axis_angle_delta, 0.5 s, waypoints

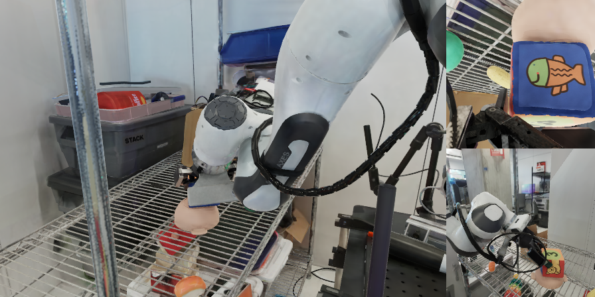R 699 -81 108, 45 -56 -70, 77 63 -1, 88. Camera 305 617 469, 41 -85 -31, -90 -44 0

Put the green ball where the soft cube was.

position: -2.8 1.5 4.7; rotation: 0.72 0.61 0.32 2.9; gripper: 8.8
